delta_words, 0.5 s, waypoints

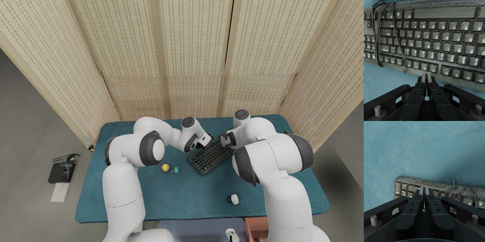R 352 988 701, 24 95 20, -68 32 -67, 1. L 113 1013 692, 32 92 22, -67 38 -64, 1. Camera 1077, -2 75 66, 100 3 0

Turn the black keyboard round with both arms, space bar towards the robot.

R left 51 down 18 away 153 tipnear 1 tipright 5 close 1 L right 19 up 10 near 170 tipnear 4 ccw 2 tipleft 12 close 1
